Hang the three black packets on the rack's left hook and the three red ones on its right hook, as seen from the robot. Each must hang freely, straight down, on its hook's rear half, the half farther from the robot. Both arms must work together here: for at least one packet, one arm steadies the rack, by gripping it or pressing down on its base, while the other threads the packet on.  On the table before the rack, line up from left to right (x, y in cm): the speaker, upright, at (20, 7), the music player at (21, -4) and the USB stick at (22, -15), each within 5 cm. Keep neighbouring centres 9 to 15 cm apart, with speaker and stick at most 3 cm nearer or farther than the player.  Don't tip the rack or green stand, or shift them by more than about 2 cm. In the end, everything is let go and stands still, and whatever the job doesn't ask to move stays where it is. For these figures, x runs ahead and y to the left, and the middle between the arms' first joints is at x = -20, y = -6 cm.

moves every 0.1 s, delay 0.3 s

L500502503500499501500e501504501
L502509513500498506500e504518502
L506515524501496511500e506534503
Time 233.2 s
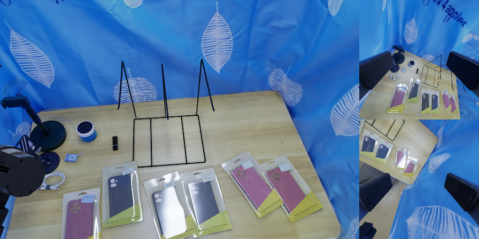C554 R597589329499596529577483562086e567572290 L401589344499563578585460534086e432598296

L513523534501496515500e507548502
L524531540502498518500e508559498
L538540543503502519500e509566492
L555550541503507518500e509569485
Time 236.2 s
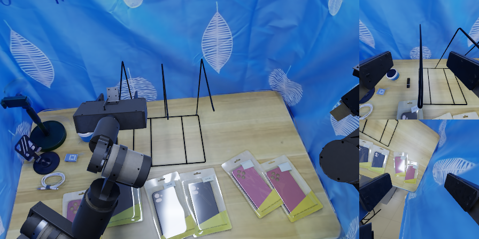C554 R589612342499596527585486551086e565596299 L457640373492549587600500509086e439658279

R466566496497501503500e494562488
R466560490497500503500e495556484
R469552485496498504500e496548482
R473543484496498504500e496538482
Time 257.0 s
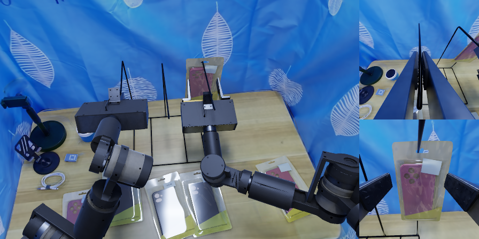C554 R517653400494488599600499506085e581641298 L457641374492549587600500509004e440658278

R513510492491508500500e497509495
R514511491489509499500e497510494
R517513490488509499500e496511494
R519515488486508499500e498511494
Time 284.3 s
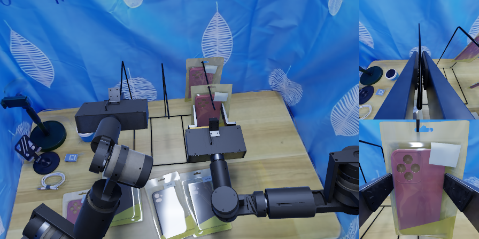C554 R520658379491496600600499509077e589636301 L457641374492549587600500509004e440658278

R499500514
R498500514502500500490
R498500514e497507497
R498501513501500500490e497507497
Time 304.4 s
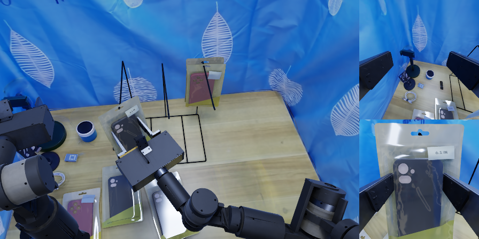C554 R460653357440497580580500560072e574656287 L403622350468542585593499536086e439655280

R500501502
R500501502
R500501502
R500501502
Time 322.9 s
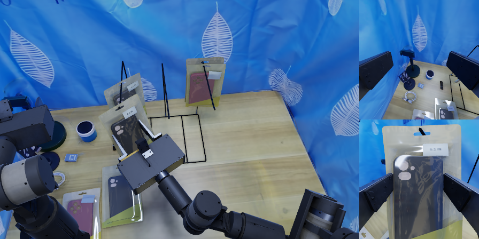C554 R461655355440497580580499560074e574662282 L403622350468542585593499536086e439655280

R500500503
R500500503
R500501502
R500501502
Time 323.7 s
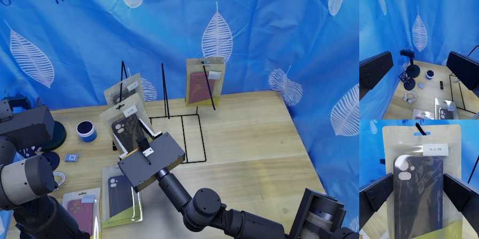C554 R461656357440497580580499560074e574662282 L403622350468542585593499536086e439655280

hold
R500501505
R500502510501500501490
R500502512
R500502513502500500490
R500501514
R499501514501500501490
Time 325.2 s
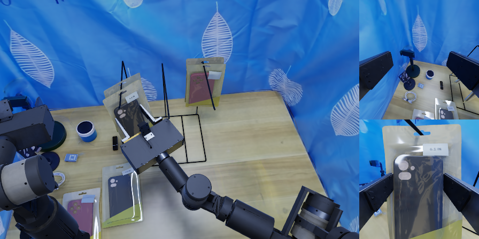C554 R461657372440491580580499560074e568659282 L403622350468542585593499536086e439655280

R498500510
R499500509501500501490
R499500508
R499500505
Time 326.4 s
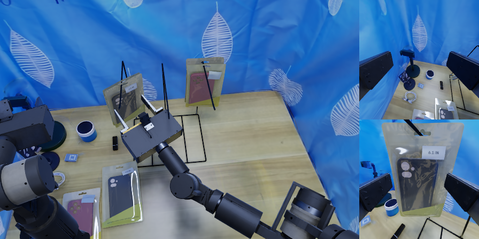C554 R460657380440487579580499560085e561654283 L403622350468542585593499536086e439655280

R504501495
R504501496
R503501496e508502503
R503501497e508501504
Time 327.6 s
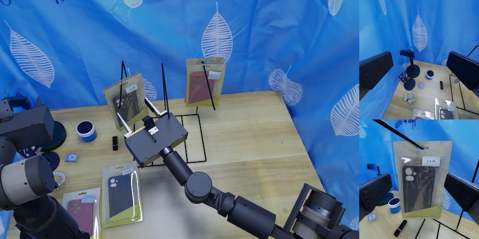C554 R463654375440487579580499560085e570658283 L403622350468542585593499536086e439655280

R500500500499500501500e500501500
R502501501e500502498
R504502501498502501500e500504496
R507503502496503502500e499506494
R509504503495504503500e500508492
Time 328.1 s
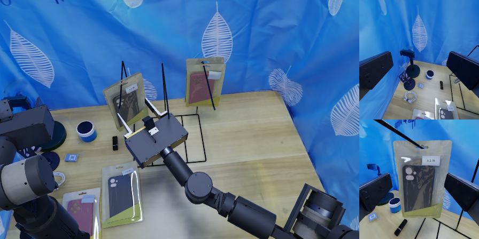C554 R463655374440487579580499560085e570659283 L403622350468542585593499536086e439655280

R512505504494505503500e499509491
R515506504493505503500e500511489
R518508505492505503500e500513487
R521509507492506503500e500513486
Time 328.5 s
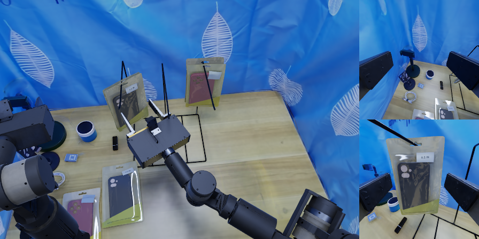C554 R466656375444490582582504557085e570662280 L403622350468542585593499536086e439655280

R525510508492506504500e499513485
R529512508492507503500e500514483
R534514509491507503500e500514482
R537515509491507502500e500514481
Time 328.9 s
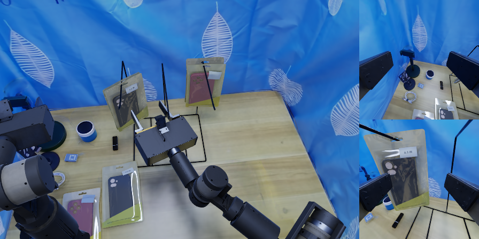C554 R474659378451497587587513548085e569667275 L403622350468542585593499536086e439655280

R541516509492507502500e500513480
R545517508493508501500e501513479
R549518507493508501500e501512479
R552520506494507500500e501512478
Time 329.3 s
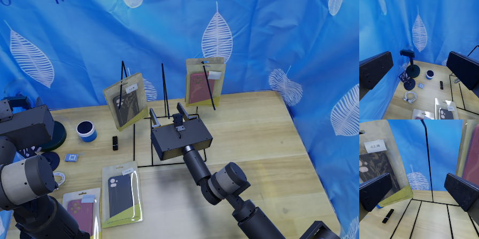C554 R489664382461507592591520538085e569672267 L403622350468542585593499536086e439655280

R555520504495507499500e501511478
R557520502495508498500e502510479
R557519499496507497500e502509479
R557518497497507496500e502508479
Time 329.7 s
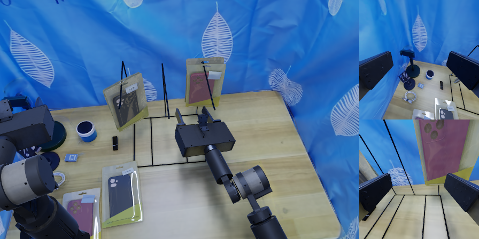C554 R510672385471516594594521526085e570677259 L403622350468542585593499536086e439655280

R556517495497507496500e502507480
R554516492498506495500e502506481
R552514490498505495500e502506481
R548512490498505495500e502505483
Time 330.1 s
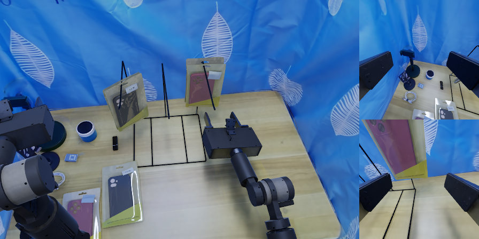C554 R534679385482521596598516515085e571681250 L403622350468542585593499536086e439655280

R543509490499505495500e502504485
R537508489499504494500e502503486
R532506490499503495500e502503488
R525505492500503496500e502502491
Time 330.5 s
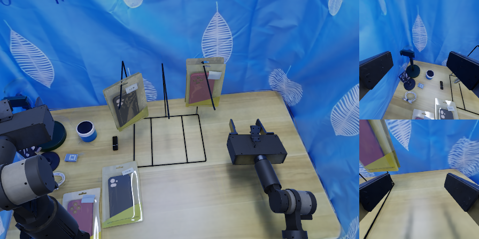C554 R555684382491525597599508507085e572683243 L403622350468542585593499536086e439655280

R518503494500502497500e501501493
R510501496e500501496
R504500499e500500499
hold
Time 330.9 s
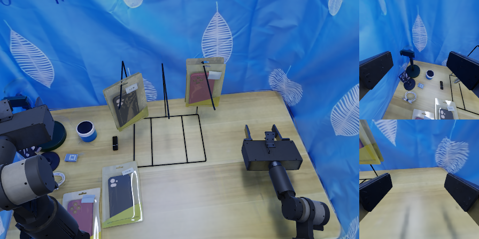C554 R567687378497526597600501503085e573684238 L403622350468542585593499536086e439655280

hold
hold
hold
L507509503497501499500e501502498
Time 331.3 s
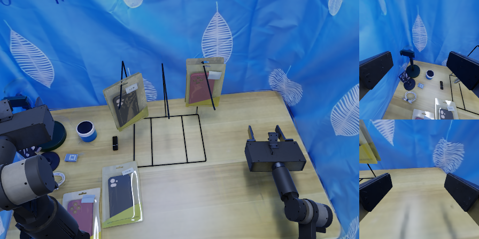C554 R569686378498526597600500502085e573685237 L403622350468542585593499536086e439656280

L526534509490504497500e502509491
L549567511482507495500e503518481
L565596503475509493500e505524472
L571614487470508492500e506526467
L569619468468506492500e505523465
L560609454469504493500e505520467
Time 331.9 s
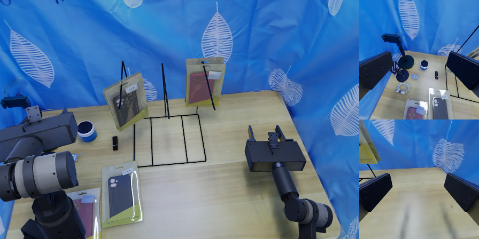C554 R569687378498526597600500502085e573685237 L417642354476559578595499530086e440660275

L544586453475501495500e504514473
L525552467484500498500e503508483
L509519486494501500500e501503493
L502503497
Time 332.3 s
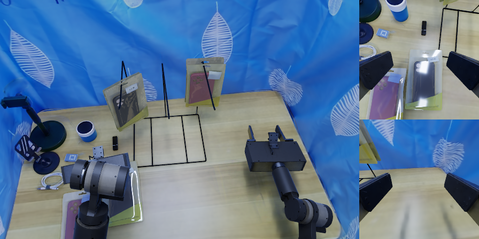C554 R569687378498526597600500502085e573685237 L444689341490588546597499523086e442669262

hold
hold
hold
L500506501
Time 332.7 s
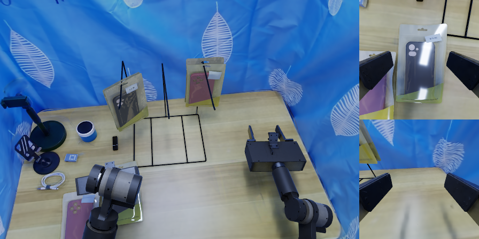C554 R569687378498526597600500502085e573685237 L449698334491593537597500523086e443671258

L500512502
L500514502500501500500
L500514503500502500500
L500514503
L500509501
L500509500
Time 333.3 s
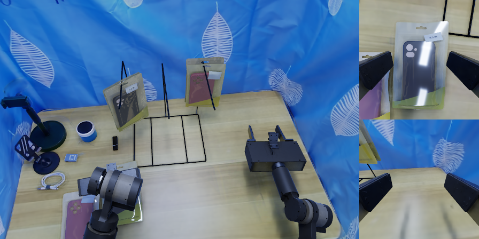C554 R569687378498526597600500502085e573685238 L449702335492592538598500522086e442672257

L500512500
L500514500e503502491
L500511500e504500492
L500507499
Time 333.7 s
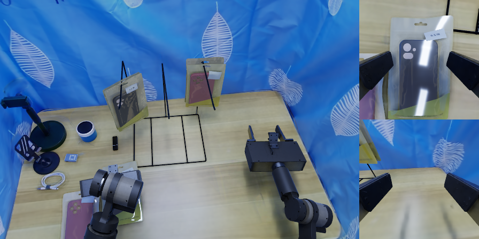C554 R569687378498526597600500502085e573685238 L449707336492592538598500521086e441674255

L500505499
L500503500500501500493
L500501500500501500493
L500500500500500500486
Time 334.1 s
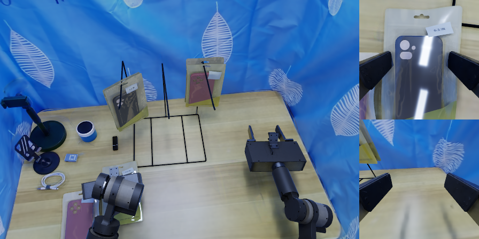C554 R569687378498526597600500502085e573685238 L449711336492592538598500521086e441675253

L500500500500500500486
L500500500500500500486
L500500500500500500486
L500500500500500500493
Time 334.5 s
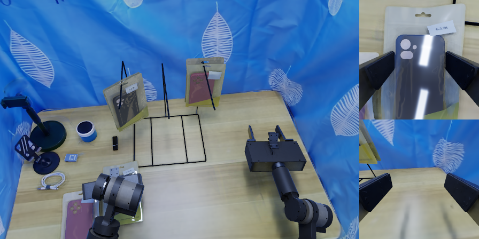C554 R569687378498526597600500502085e573685238 L449711336492592538598500520073e441675252

L500500500500500500493
L500494500500500500493
L500488500
L500486500
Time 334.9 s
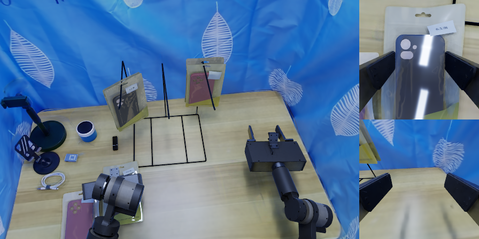C554 R569687378498526597600500502085e573685238 L449711336492592538598500520072e441675252

L500485501
L500485500
L500485500
L500486500
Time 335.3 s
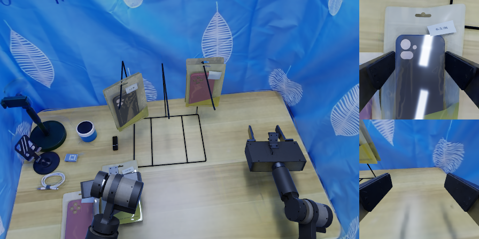C554 R569687378498526597600500502085e573685238 L449707336492593537598500520072e442673254

L500489500
L500495500
hold
hold
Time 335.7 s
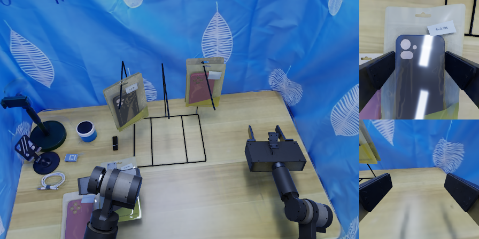C554 R569687378498526597600500502085e573685238 L449702336492593537598500520072e443672256

hold
L497498503502499501490e499501500
L489495512508496504490e495506496
L480488521516492508490e490512490
L477479525524491511490e485517484
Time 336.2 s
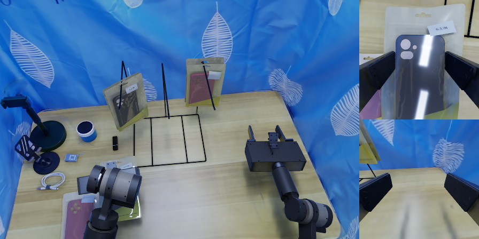C554 R569687378498526597600500502085e573685238 L449701336492592537598500521072e443672257

L482468526530494512490e481520478
L493459521533499511490e479520475
L509452513534504509490e477519472
L526451502533508506490e477517472
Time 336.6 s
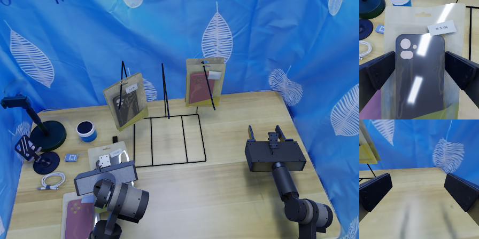C554 R569687378498526597600500502085e573685238 L441693345476576560595505532072e438676252

L538455491529512504490e477514473
L543464484523514503490e480510476
L538474482516513502490e485507482
L524486486509508501490e491504489
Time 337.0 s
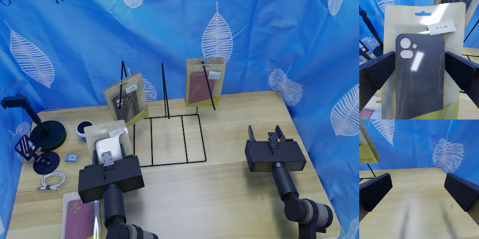C554 R569687378498526597600500502085e573685238 L448672349475535590596501527072e430684241

L509495494503503500490e497501496
L502499499
hold
hold
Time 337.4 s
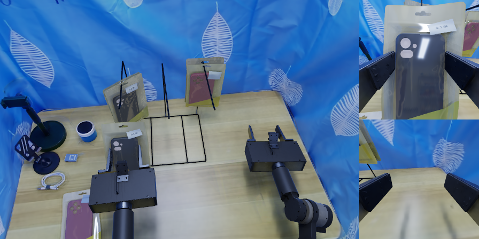C554 R569687378498526597600500502085e573685238 L461663344488515598599499512072e424687234

hold
L497491504505499500490e494501503
L492473512516499502490e483503510
L493461515524502504490e474504514
L497469510519503504490e478503511
L499487504507501502490e491501505
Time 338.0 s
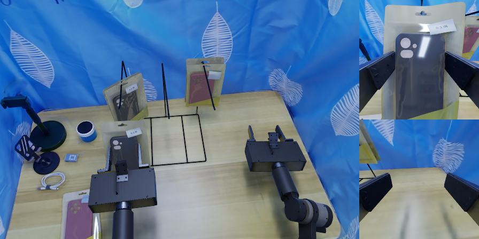C554 R569687378498526597600500502085e573685238 L460659345488509599599498512072e422687235

L500497501
hold
hold
hold
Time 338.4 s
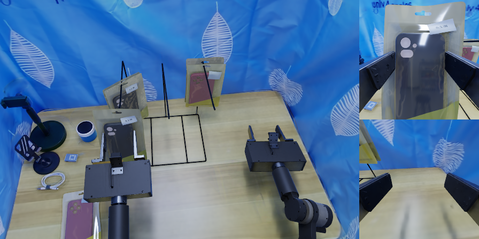C554 R569687378498526597600500502085e573685238 L458649348490488599599499510072e415688238

L500502502
L500503504
L500502504
L500502504
L500502504
L500502503
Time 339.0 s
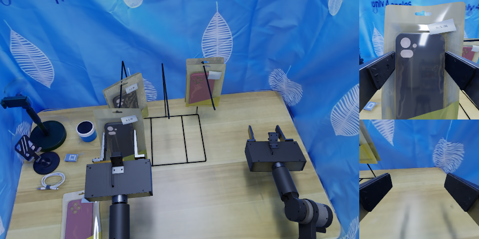C554 R569687378498526597600500502085e573685238 L458650349490488599599500510072e415688239

L500502503
L500502503
L500501502
L500501502
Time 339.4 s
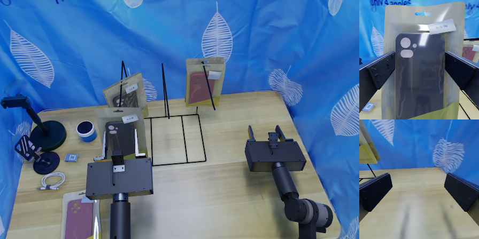C554 R569687378498526597600500502085e573685238 L459651350490488599599499510072e415688240

L501501502
L501501502
L500501502
L500501502
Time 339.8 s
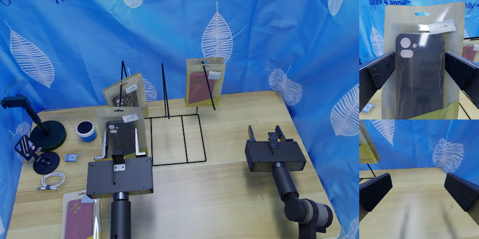C554 R569687378498526597600500502085e573685238 L459652351490488599599500510072e415688241

L500501502
L500502502e496500505
L500502502e496500505
L500501502
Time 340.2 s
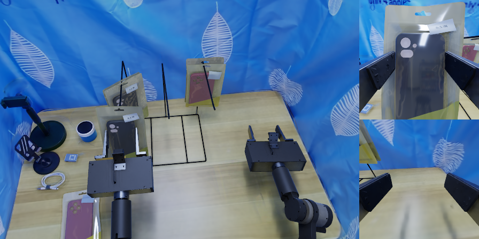C554 R569687378498526597600500502085e573685238 L459652352490488599600500510072e415688241

hold
hold
hold
hold
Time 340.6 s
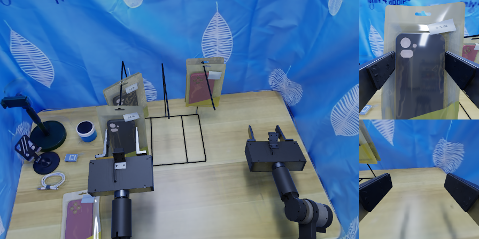C554 R569687378498526597600500502085e573685238 L459652353490488599600499510072e414688243

hold
L499502502
L498503503
L499502502
L500502502
L500502503
L500502503
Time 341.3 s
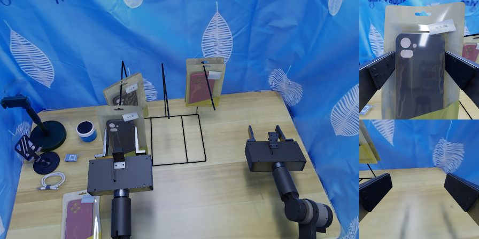C554 R569687378498526597600500502085e573685238 L458653354490488599599499510072e414688243

L500501502
L500501502
L501501502
L501501502
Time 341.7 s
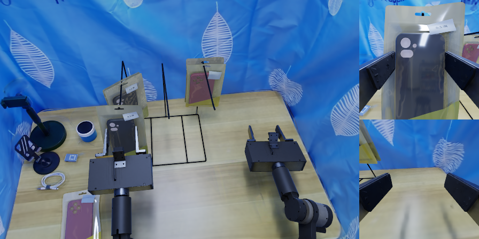C554 R569687378498526597600500502085e573685238 L458654355490488599599499510072e413688244

L500501502
L500501502
L500501502
L500500502
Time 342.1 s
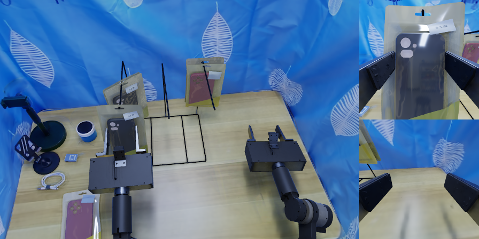C554 R569687378498526597600500502085e573685238 L458655356490488599599499510072e413687244

L501500502
L501501502
L500501502
L500501503
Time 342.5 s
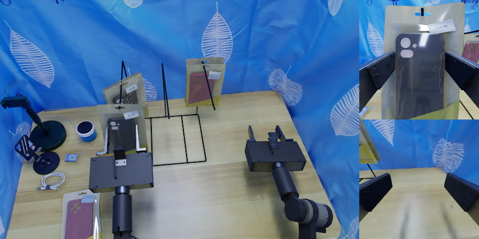C554 R569687378498526597600500502085e573685238 L458655356490488599599499510072e413687245

hold
hold
hold
hold
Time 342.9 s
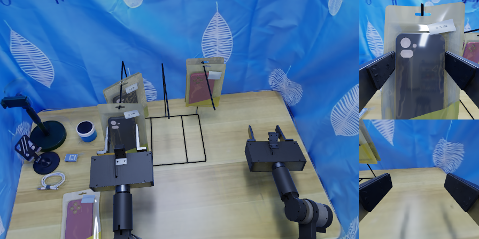C554 R569687378498526597600500502085e573685238 L458656357490488599599500510072e413687245

hold
L501500504501500500490
L503501508502500501490
L502501511
L500501513502500500490
L500500514
L500500514502500501490
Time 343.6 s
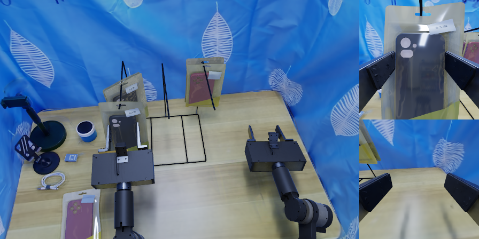C554 R569687378498526597600500502085e573685238 L458656360490487599599500510072e413687248

L500500513
L500500513502500500490
L500501514502500500490
L500500514502500501490
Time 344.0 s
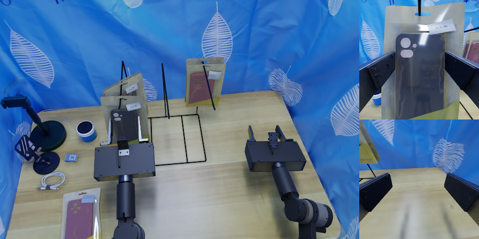C554 R569687378498526597600500502085e573685238 L459656366490484598599500510072e413685252

L500500514502500500490
L499500513502500500490
L499500514502500501490
L499500514502500501490
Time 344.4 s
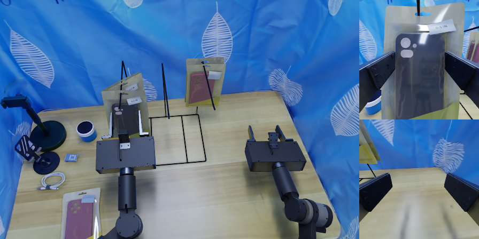C554 R569687378498526597600500502085e573685238 L458657372490481598599499510072e413684256

L499499513502500500490
L499500513502500500490
L499500514
L499500513502500501490
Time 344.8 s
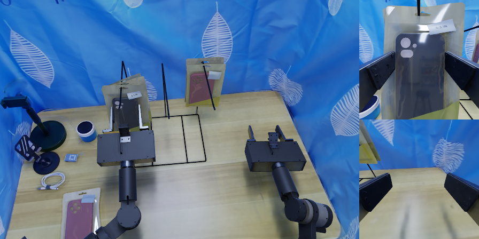C554 R569687378498526597600500502085e573685238 L458657378490479597599499510072e413682261

L499500513
L499500514502500500490e507496506
L500500514503500500490e507496506
L500500513
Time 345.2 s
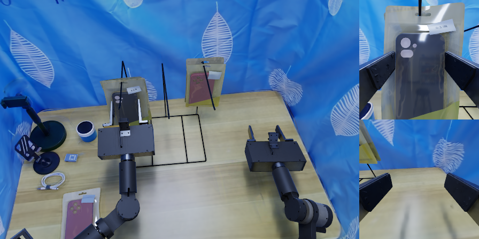C554 R569687378498526597600500502085e573685238 L457658383490476597599500510072e413680265

L499499513502500501490
L499500514
L499500514502500500490
L500499513
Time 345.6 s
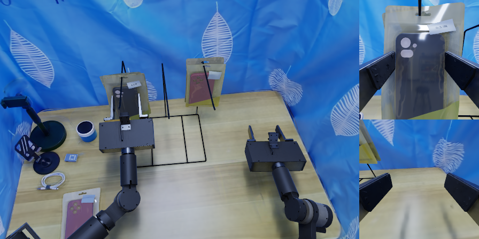C554 R569687378498526597600500502085e573685238 L456658389490473596599499510072e415678269

L500499507
L500499497
L501499492e502506490
L501500491e503507489
